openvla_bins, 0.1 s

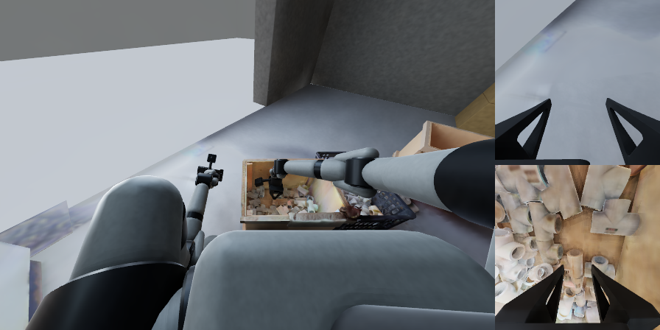R 147 163 764, 1 80 60, 6 -60 80, 45. L -209 42 814, -11 -10 99, 98 16 12, 89. Base. Camera 740, 0 -69 -72

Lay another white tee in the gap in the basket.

127 132 130 128 128 128 127 128 128 128 128 128 128 253 128 128 128
